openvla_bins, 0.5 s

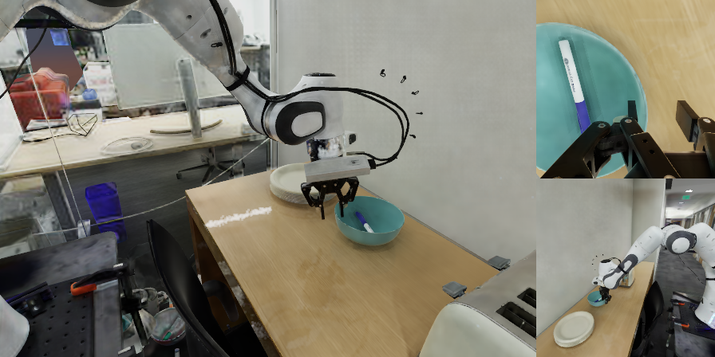R 163 88 800, 17 89 43, -98 13 11, 44. Camera 514, -1 -89 -46

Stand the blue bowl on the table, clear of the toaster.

129 136 133 129 128 128 127
